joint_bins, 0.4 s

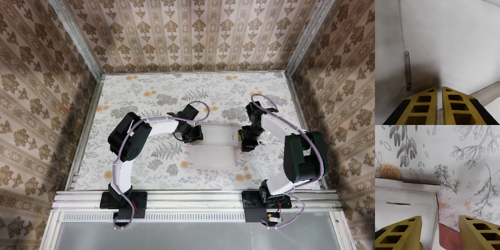R joints 10 88 52 -52 -13 95, 243 -227 54, -3 23 -97, -100 -7 1, 39. L joints -41 116 70 -21 21 -48, 289 -31 14, 3 -51 -86, 4 -86 51, 0. Camera -169 0 946, 50 3 -86, 0 -100 -3

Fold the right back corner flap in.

127 129 129 128 128 126 110 128 128 128 128 128 129 0
